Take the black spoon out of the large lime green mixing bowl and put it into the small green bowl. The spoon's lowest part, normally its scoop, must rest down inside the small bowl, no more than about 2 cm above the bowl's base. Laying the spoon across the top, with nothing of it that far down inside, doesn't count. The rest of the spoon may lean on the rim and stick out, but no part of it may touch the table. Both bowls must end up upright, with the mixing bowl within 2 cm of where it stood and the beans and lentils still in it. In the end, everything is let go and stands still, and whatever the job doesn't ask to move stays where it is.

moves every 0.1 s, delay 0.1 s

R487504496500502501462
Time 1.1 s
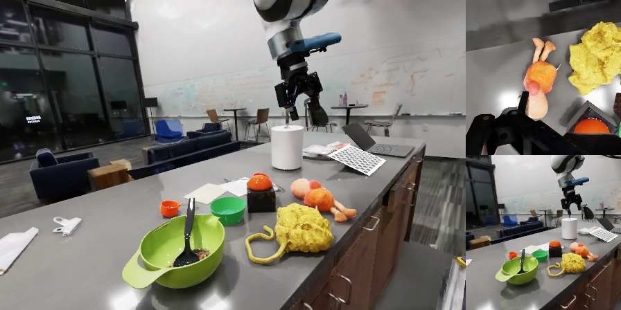C515 R552516399529596494418521447088e596444302

R474508492500504502462
R452515486499508503465
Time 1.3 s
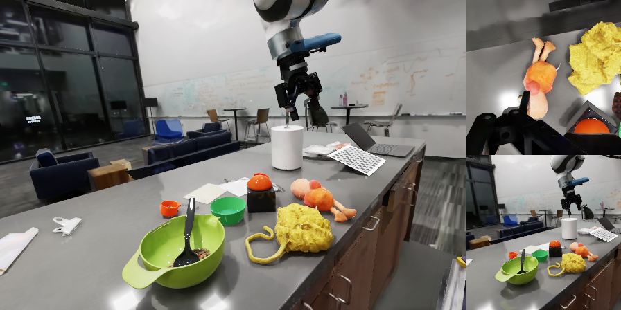C515 R552516398529596494418521447081e596444302

R436520483499511504475
R426524482499513505484
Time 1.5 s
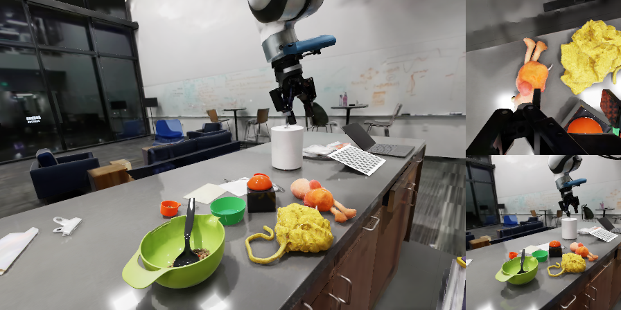C515 R546518396527596492416520450061e594444303

R423524484499514506495
R423524485498514506500
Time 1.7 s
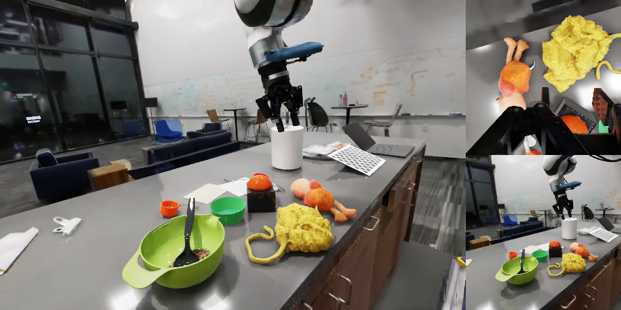C515 R535522392525596490413518455050e592444305

R424524486498515506500
R425526486498515506500
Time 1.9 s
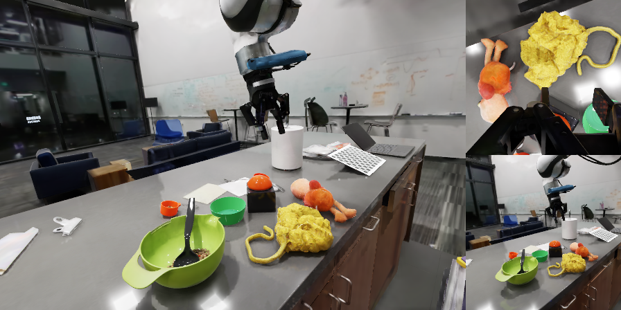C515 R525526388521597488409515460051e589445308

R424527486498515506500
R425529485498515506500
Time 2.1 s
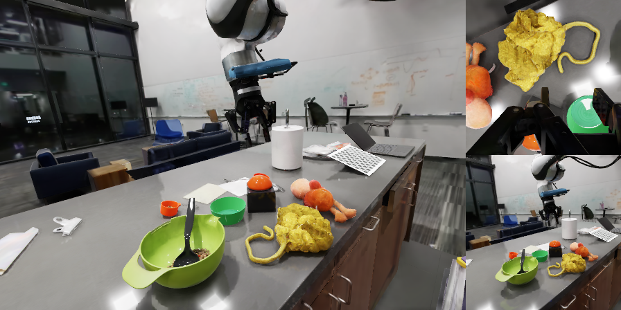C515 R514531386518597486407512466051e585445311

R425531485498515506500
R427533485498515506500
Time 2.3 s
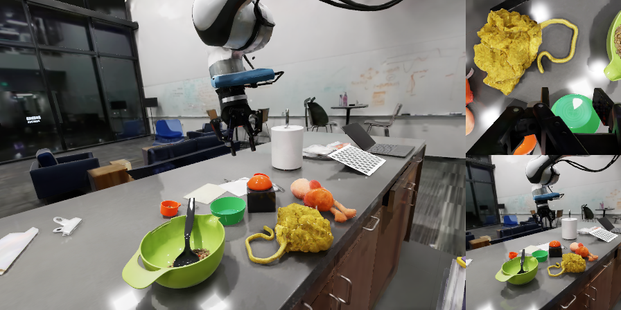C515 R504535383514598484404509473051e581447314

R428535485497516506500
R430539486497516505500
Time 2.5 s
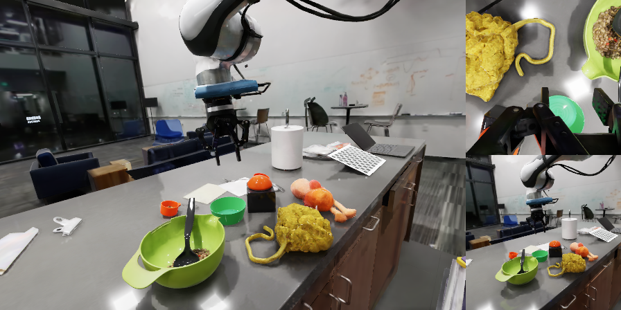C515 R494541380510598483402506479051e577448317

R431542486497515505500
R440541488498512504500
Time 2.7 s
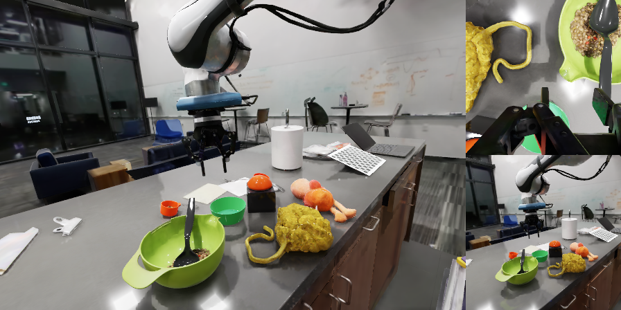C515 R484547377506598481401504486051e573450320

R448539490498509503500
R461529494498506503500
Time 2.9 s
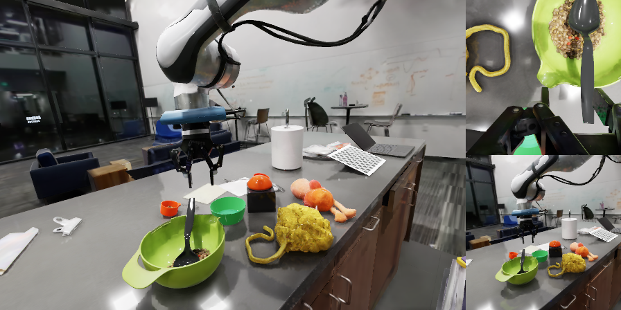C515 R476554375504598480400502491051e569452323

R470521497499504502500
R480510499499503502500
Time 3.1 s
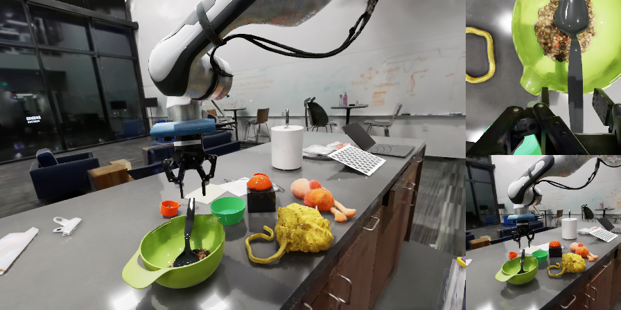C515 R472559373503598480400501493051e565454325

R486502500499503501500
R490498500499503501500
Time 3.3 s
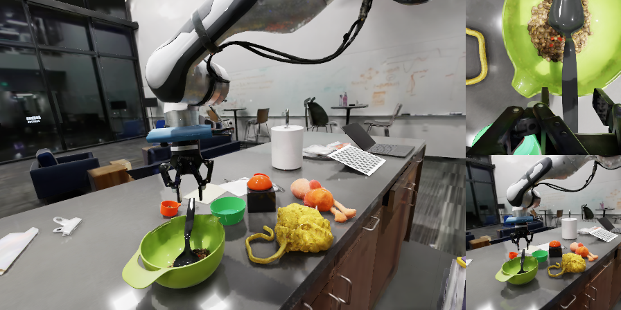C515 R470562373502598479400501494051e564455326

R491497500
R492497499
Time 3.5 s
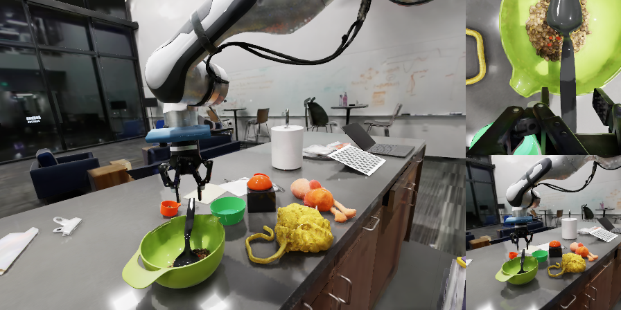C515 R469561373502598480400501494051e563456326

R493498498
R494499498
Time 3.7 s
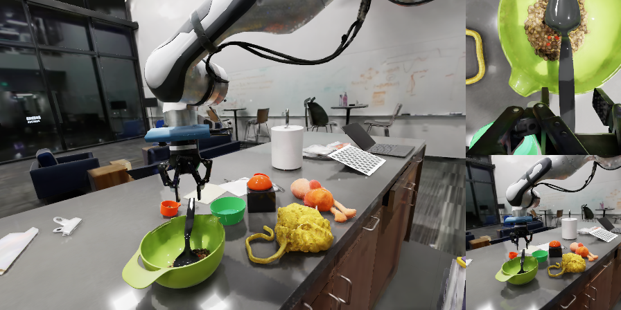C515 R469561374502598480400501495051e563456326

R496500498
R498500499
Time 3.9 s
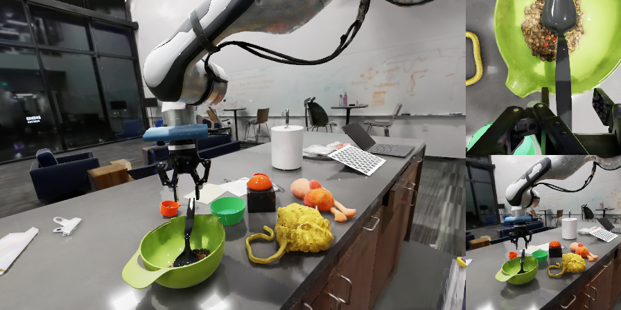C515 R468561373501598479400500496051e563456326

hold
hold
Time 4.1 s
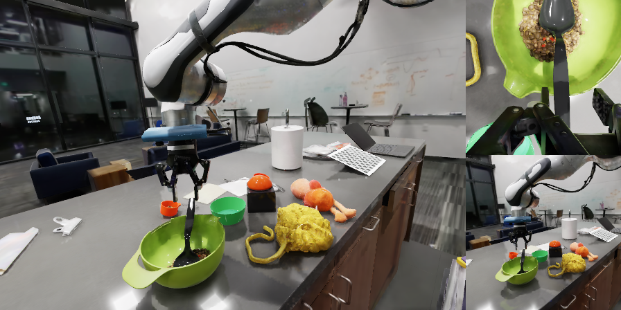C515 R467561373501598479400500496051e563456327

hold
hold
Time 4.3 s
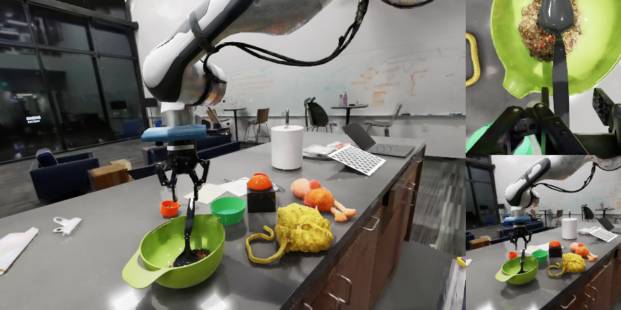C515 R467561373501598479400500496051e563456327

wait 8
R503512493
R505523487500499500500
R507531483
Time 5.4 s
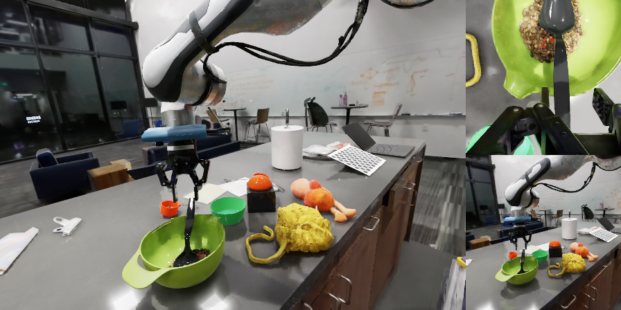C515 R467562372502598478400501496051e563456327

R505528486
R503527489
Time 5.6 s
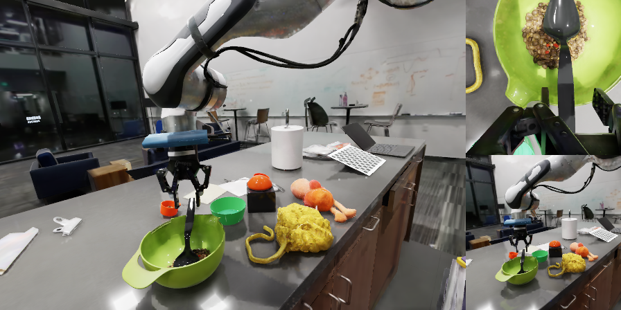C515 R469565370503597477400502496051e562456327

R501524493502499503500
R500523494502499503500
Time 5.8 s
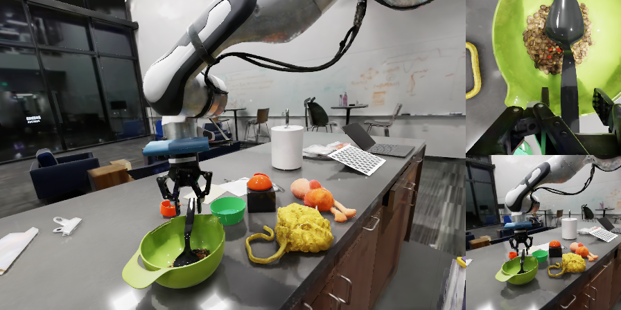C515 R469569369503597477400502495051e562457327

R500521495502499503500
R500519495502499502500
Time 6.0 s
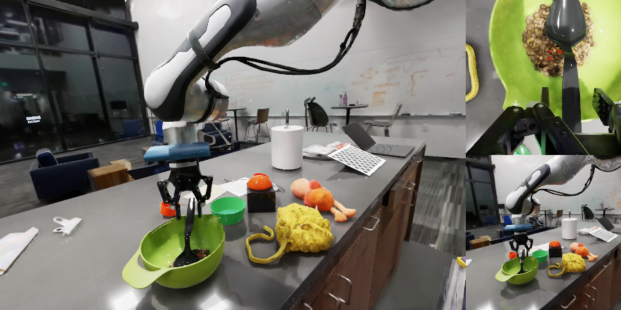C515 R469571368503597477400502495051e562457327

R500517496502499502500
R500515497502499502500
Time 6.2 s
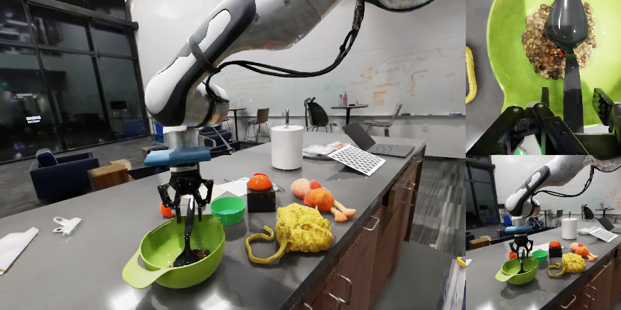C515 R469573367503597477400502495051e561457327

R500515497502499503500
R500515497502499503500
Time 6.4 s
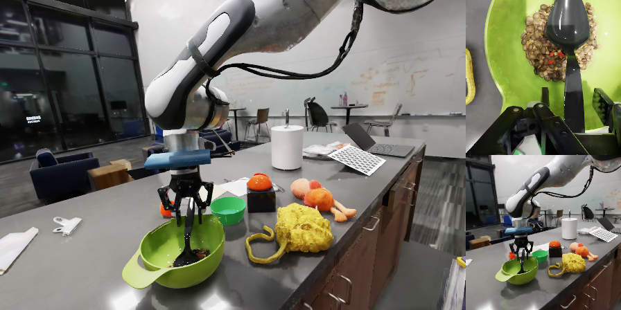C515 R469575367503597477400502495051e561458327

R500513498502499502500
R499510498502499502500
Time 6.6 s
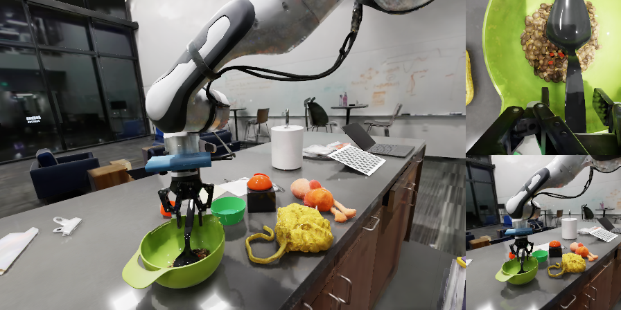C515 R470576366503597477400502495051e560458327

R499507499502499502500
R499506499502499503460
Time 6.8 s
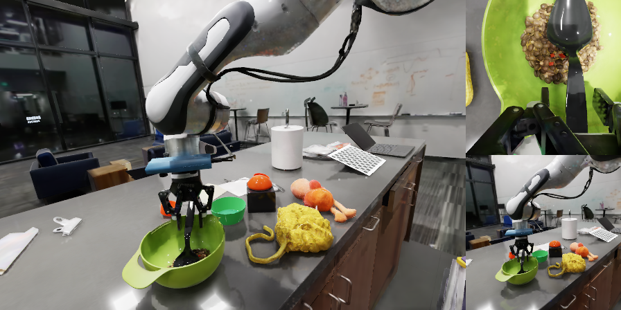C515 R470577366503597477400502495051e560458327

R499506500502499503460
R499506500502499503460
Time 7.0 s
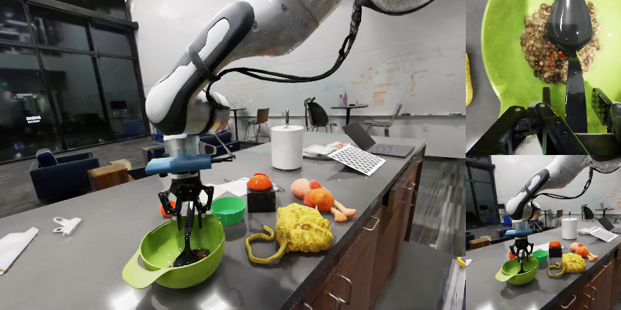C515 R469577366503597477400502495043e560458327

R500505499501499502462
R501502498501499501472
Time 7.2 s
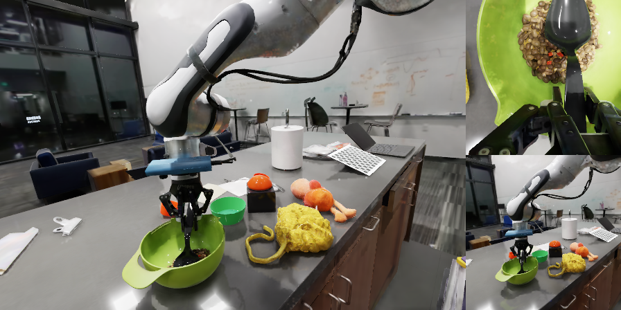C515 R469578366502598478400501496025e560458327

R501500499501499501480
R502500499500499501480
